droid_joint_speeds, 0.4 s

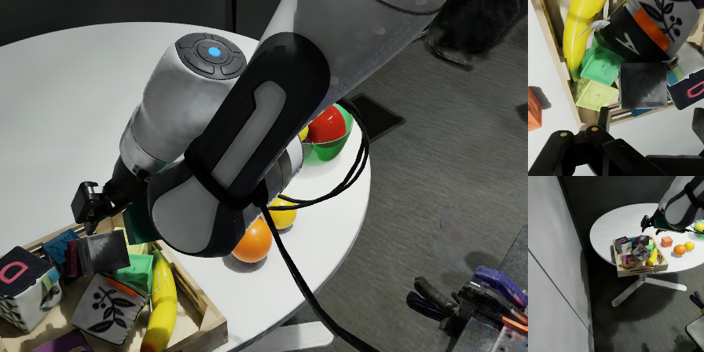R joints 18 22 -4 -131 11 182 33, 628 142 179, 45 10 -89, 41 86 30, 78. Camera 121 525 824, 42 -60 -68, -82 -57 0

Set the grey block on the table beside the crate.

[0.00, 0.00, 0.00, 0.00, -0.02, 0.00, 0.01, 0.11]
